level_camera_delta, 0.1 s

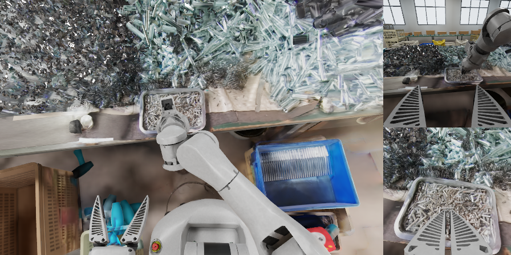R -92 763 289, -12 82 55, 98 1 20, 9. L -200 612 -14, -1 36 93, 100 1 0, 119. Camera 796, -2 95 30, 100 2 0

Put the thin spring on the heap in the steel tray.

R495503500500500500496
